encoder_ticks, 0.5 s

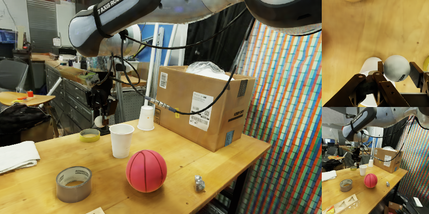R joints 10 28 -3 -86 0 114 86, 694 87 148, 2 -1 -100, 98 20 2, 40. Camera 122 364 407, 69 -66 -30, -67 -74 10
2162,2363,2009,1072,2046,3342,3021,40

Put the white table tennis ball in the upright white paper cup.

2123,2320,1993,1040,2052,3316,2960,39
